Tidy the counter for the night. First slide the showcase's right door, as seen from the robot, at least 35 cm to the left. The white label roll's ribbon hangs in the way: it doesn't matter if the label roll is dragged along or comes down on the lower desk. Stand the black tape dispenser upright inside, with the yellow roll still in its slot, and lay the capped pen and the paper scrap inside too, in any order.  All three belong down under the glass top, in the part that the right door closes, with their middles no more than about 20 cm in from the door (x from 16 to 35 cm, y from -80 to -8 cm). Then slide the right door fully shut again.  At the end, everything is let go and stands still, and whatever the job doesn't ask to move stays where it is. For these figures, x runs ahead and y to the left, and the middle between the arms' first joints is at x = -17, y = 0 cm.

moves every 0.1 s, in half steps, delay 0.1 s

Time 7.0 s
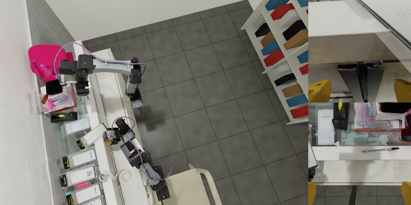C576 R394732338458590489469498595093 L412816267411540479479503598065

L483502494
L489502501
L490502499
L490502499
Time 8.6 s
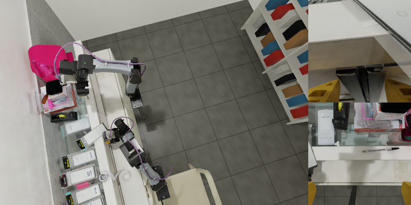C576 R394732338458590489469498595093 L412816266411540479480507598045

L492496499508498501506
L492496499508498502500
L494496500508498502500
R491520508497516495495 L498496480508498501500
R484540516495530490495 L504496461509498499500
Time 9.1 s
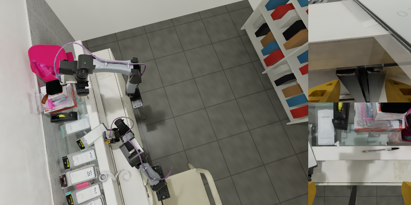C576 R394732338458590489470498595091 L412816266411540479481507598045

R478556522494540487492 L512496432509498497500
R472558527494546487493 L520496406506496494500
R473546525495542490495 L523496398501494492500
R472540527494542492492 L524494394497494491500
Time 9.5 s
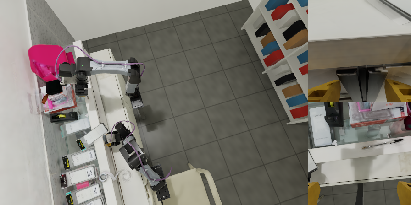C576 R392741339464593492485503599082 L414817259411542483482501598044

R474540529494544492493 L525494390497494491500
R476542530495542490500 L526494389497494491500
R476546530495544490493 L529494385497494491500
R476548530497544489495 L527494385496494492500
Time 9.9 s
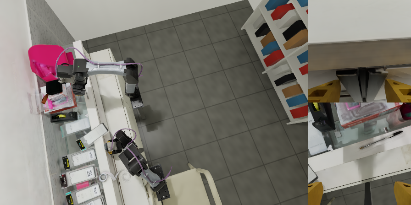C576 R389746342468594495503506600073 L417817246413546484482500598044

R480548529497542489500 L529494385496494492500
R479548531497542489493 L529492385494494492500
R479548531497544489495 L529492385495494490500
R479548531497544489500 L528492387495494490500
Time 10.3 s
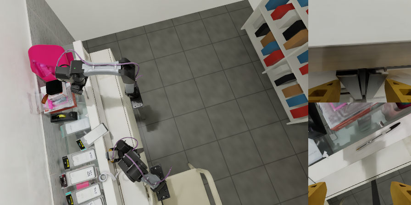C576 R387753344473596498520508598065 L421817232415550485482499598044

R479550531495544488493 L529492385495494488500
R483550532495544488495 L529492385495494488500
R484550530497544489495 L527492391495494488500
R484550530498544487492 L527492391495494490500
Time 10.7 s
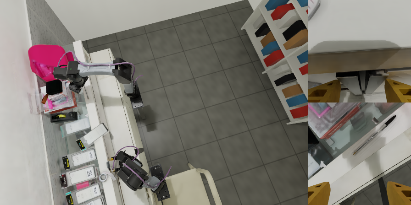C576 R384760347478597499538510592060 L425817218418556487483498598044

R484554530496544486495 L527492391495494490500
R486550531498542487500 L525492397495494490500
R488552532498544487492 L527492397495492490500
R488554532497546484495 L527492397495492490500
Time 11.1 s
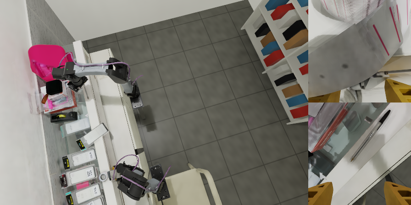C576 R381766350483599500554510584051 L429817205422562488483497599044

R490550530499542485495 L523492409494492492500
R489554532497544482492 L524492407492492493500
R486552531497546484495 L524492407492492493500
R488542530498540487500 L522492421494494494500
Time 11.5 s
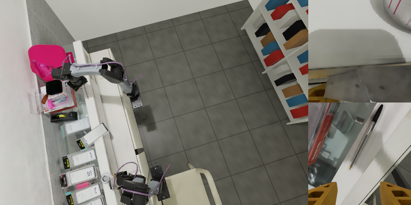C576 R379775352492600499569506572041 L433817193425566489483497598044

R484536529497540489493 L520492425494494494500
R483528526499538491495 L517492434494494494500
R482526524498538493495 L516492438494494494500
R487524521498532493500 L512492449493494496500
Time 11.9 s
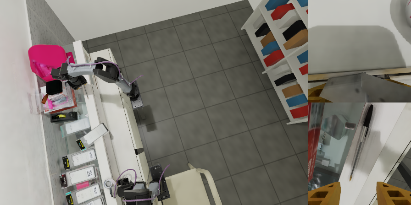C576 R376781355496600499580504560036 L435817183428568490483496598044

R492522518499528491495 L510492457493494496500
R490518518498526493493 L508492463493494496500
R491518516498524493495 L507492465493494496500
R493518515499522491500 L507492466495494496500
